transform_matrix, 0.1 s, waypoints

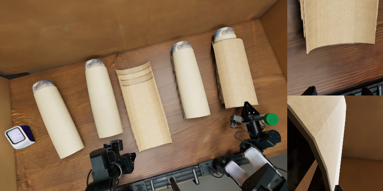R 268 -446 147, 97 -17 -17, 17 -2 99, 4. L 201 165 242, 17 -49 -86, 0 -87 50, 30. Camera 313 70 1034, 15 -4 -99, -28 -96 0
right matrix: 0.169 0.166 0.972 0.268 0.985 -0.015 -0.169 -0.446 -0.013 0.986 -0.166 0.147; gripper: 0.004
left matrix: 0.985 -0.001 0.171 0.201 0.084 -0.869 -0.488 0.165 0.149 0.495 -0.856 0.242; gripper: 0.030

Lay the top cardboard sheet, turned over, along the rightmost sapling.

right matrix: 0.168 0.178 0.970 0.267 0.986 -0.041 -0.163 -0.445 0.010 0.983 -0.182 0.142; gripper: 0.000
left matrix: 0.985 0.012 0.174 0.201 0.096 -0.870 -0.484 0.165 0.146 0.493 -0.858 0.242
